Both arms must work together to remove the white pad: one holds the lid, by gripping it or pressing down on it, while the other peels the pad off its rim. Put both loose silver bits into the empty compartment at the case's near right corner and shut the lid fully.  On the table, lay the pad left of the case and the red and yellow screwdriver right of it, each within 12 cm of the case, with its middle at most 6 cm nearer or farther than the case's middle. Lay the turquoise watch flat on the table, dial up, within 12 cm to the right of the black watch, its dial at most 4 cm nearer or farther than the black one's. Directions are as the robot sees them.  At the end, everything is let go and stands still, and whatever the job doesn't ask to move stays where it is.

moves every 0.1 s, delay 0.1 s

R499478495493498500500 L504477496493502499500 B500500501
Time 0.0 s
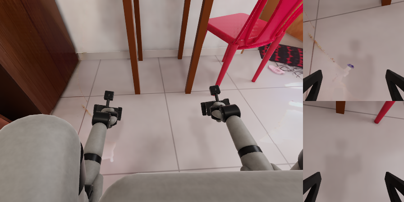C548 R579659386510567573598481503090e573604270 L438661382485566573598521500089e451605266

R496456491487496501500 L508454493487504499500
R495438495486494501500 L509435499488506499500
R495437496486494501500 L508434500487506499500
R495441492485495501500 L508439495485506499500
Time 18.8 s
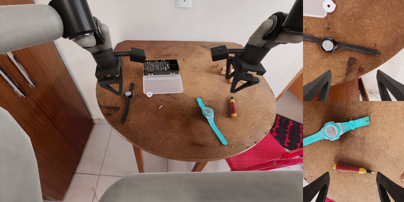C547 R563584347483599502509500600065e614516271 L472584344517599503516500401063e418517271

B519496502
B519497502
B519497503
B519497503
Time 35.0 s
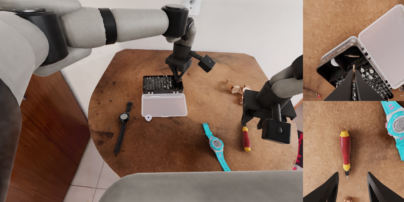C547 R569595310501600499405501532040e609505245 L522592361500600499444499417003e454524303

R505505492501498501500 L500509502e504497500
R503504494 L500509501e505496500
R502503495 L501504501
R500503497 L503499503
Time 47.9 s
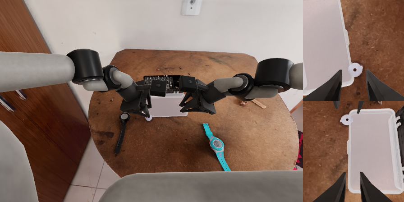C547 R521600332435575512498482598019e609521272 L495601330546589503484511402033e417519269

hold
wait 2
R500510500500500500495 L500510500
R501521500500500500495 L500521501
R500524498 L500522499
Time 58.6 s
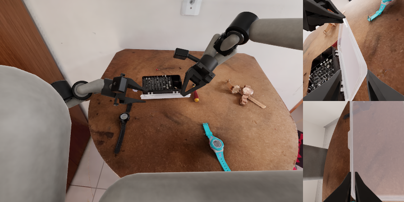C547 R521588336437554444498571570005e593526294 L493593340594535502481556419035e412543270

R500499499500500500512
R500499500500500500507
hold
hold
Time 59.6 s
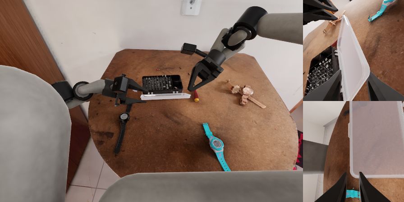C547 R530585340437554444498571571017e594524293 L494593340594534502484551415035e412542270

R526498501 L497491504492495501500
R532499501 L497490505489496501500
R536499501 L497490508487496500500
R533500501 L498490509489497500500
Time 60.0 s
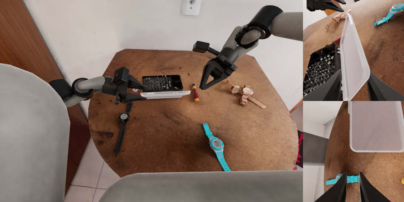C547 R540584341438554444498570571017e596523290 L493590342594534504490539408035e412540269

R518501494504494501500 L499490509487496500500
R504499488508487502500 L498490512483495500500
R495495488511482503508 L499488515482495500500
R500500487510483501508 L499489516482495500500
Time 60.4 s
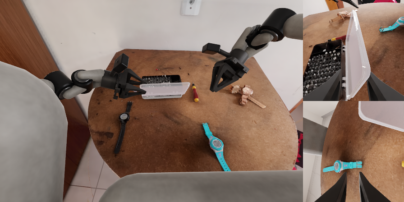C547 R546585338443558442488565575018e598520288 L493588347594534504498518402035e412537270

R503502485509484501509 L498492517483494500500
R502503485509484502505 L497493518484494500500
R501502486510484502507 L498494519484494499500
R501502486510484501505 L498494519484494499500
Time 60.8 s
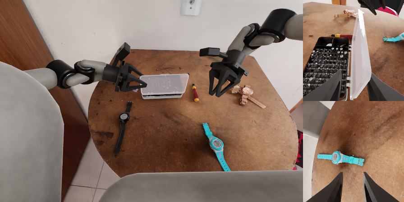C547 R546586333456565438468553578029e599518285 L492586353594535504507492401035e414536273

R501502487511485501508 L498496518484495499500
R501503487511485501505 L498496518484495499500
R502503487510484501507e499488492 L498498517484494499500
R501502488510484502505e498487493 L499499516484494499500
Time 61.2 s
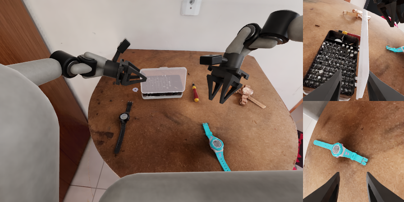C547 R546587327469573440449540576038e601516282 L492587360593535504516468407035e417537278

R500500489511484502507 L499500516484495499500
R498499490512484502505 L499500517484495498500e511508515
R501502487510485501507 L500501516484495498500e511509515
R502503487510485501505 L500504514484494498500
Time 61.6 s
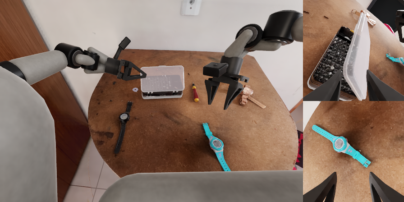C547 R546588323480581445431528567046e601513279 L491589366593536504524447418035e421539284

R501502488510484502507 L499510510483494498500
R500502488510484502505e498488490 L498507512483494498500
R500502487510485502507e498487490 L495503511487495498500
R499501488511484501505 L495498509491496497500
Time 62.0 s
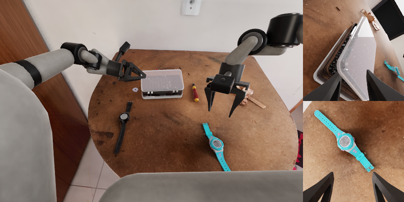C547 R547591317491589455415517550056e602509275 L490595370593536503530428438034e426543290

R497498490512484502507 L491498506493497498500
R500501488511484502505 L488499505495497499500
R501502487510484502500 L478496502
R500502487510484502500 L467494501
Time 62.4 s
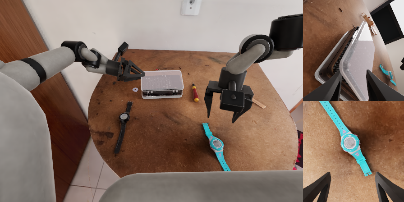C547 R547590313497594467406508533062e602507271 L488594371594534503529423444034e428542291

R499501488509486502500 L463483499
R500501489508487502500 L467472497
R500500492506490501500 L475471497
R500501491506491501500 L479471496
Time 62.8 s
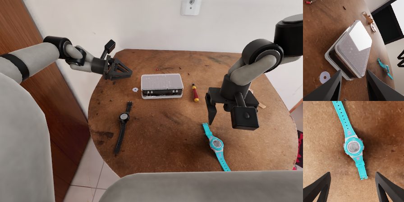C547 R547591309500598479401503514062e604505266 L476590370594535504532423445034e424538288

R499501491506490502500 L481472495
R499501491505491502500 L483472495
R500501495504494501500 L487479497
R500502492506491501500 L494487499
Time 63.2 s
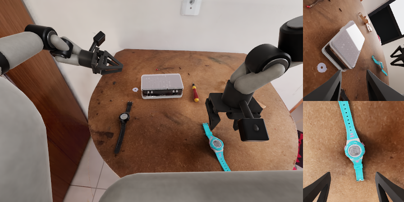C547 R546592307501599488400501501062e605504263 L469582368593535505532423445034e422533285

R499504489508486501500 L499492500
R498507489507488502500 L500493500
R499508493505492502500 L500493500
R500507495503495501500 L500493500
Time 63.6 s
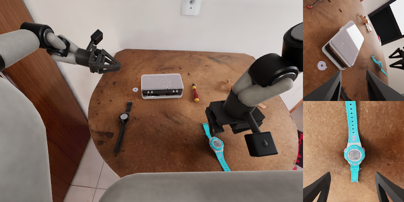C547 R546594304501600499401500485062e606504260 L468581367593535505532423445034e421533285

R499505495500497501500 L500494500
R499505497 L500495500
R500507498 L500496501
R499508497 L500497501
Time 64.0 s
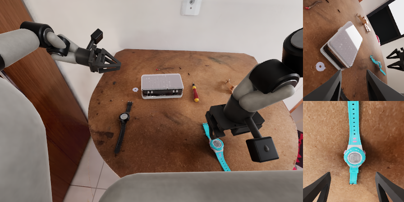C547 R546596303500600501402500482062e606505259 L468580367594534504531423445034e421532285

R499508497 L499498501
R498505499
R498502499e497496501
Re497496500
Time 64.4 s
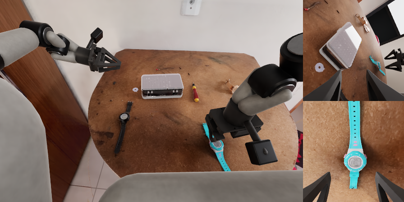C547 R546598302500600499402500481062e606505260 L468579367594534504531423444034e421532285

R499499502
R499498503
R499499503
hold
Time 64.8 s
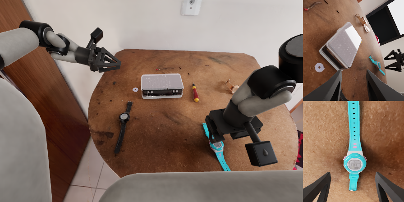C547 R547598302500600499402500481062e606505260 L468579367594534504530423444034e421532285

hold
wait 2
R498512501500500500495
R496525502500500500495
R498528498
